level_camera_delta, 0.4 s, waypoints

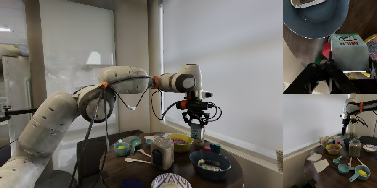R 294 246 725, 14 98 10, -78 5 62, 50. Camera 425, 0 7 100, 100 2 0

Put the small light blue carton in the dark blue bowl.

R527533422504467504460
